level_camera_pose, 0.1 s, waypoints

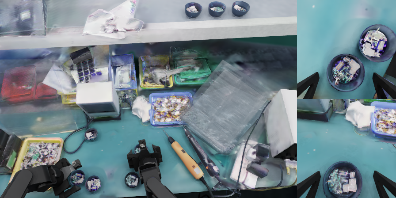R -26 904 322, -19 58 79, 97 -2 25, 91. L -299 901 200, 36 91 19, 48 -1 -88, 91. Camera 940, 0 84 54, 100 0 0
R493726330481558579597498525091 L425725300536591519548499412091

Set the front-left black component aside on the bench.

R492726331480558579597500525092 L427726301537591520548500412092
